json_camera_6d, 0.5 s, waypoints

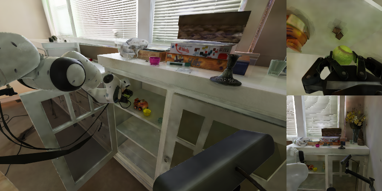R -136 -10 1031, 22 27 94, -95 -16 27, 64. Camera 136, 3 -89 -46
{"arm": {"position": [-0.136, -0.010, 1.031], "rotation": [-0.226, 0.948, -0.223, -0.948, -0.162, 0.274], "gripper": 0.064}}

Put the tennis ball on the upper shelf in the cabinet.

{"arm": {"position": [-0.126, 0.013, 1.043], "rotation": [-0.241, 0.946, -0.217, -0.945, -0.177, 0.274], "gripper": 0.023}}
